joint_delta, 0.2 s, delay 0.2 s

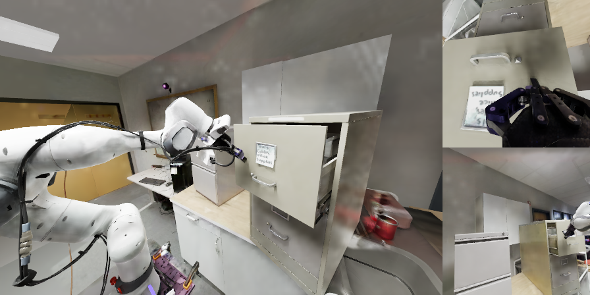R joints -17 -48 -22 -139 -19 142 2, 357 -332 600, 63 -41 -66, 53 85 -2, 0. Camera -138 -555 781, 81 55 -23, 55 -83 -5

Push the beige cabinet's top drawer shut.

R542658483599526563524501
